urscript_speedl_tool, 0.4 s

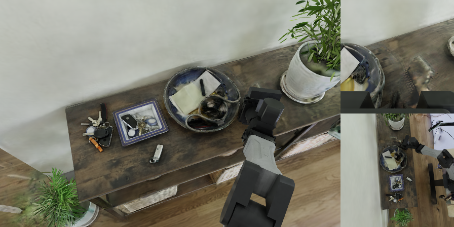R 270 743 442, 5 43 90, 99 8 -10, 21. Camera 757, 0 87 50, 100 0 0

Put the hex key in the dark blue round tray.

speedl(in_tool([-0.003, 0.005, 0.000, 0.00, 0.00, 0.00]), a=5)
rq_move(182)
